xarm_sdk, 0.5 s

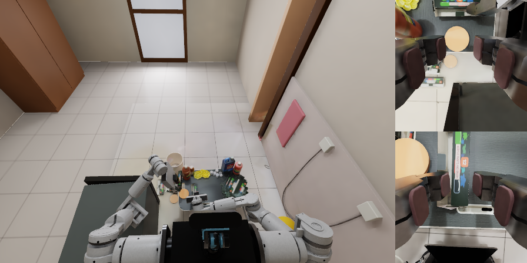R 462 27 51, 41 -3 -91, 5 -100 6, 48. L 491 180 197, 1 -28 -96, -100 -3 -1, 57. Camera -86 66 1549, 65 -3 -76, -3 -100 2
right.set_servo_cartesian([461.8, 27.2, 51.2, 176.5, -23.7, 4.4])
right.set_gripper_position(407)
left.set_servo_cartesian([490.9, 180.2, 197.5, -179.5, -16.1, -88.7])
left.set_gripper_position(479)

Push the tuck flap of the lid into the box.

right.set_servo_cartesian([461.7, 26.9, 45.9, 176.6, -23.6, 4.8])
right.set_gripper_position(403)
left.set_servo_cartesian([488.2, 178.9, 196.1, -179.8, -16.2, -88.6])
left.set_gripper_position(475)
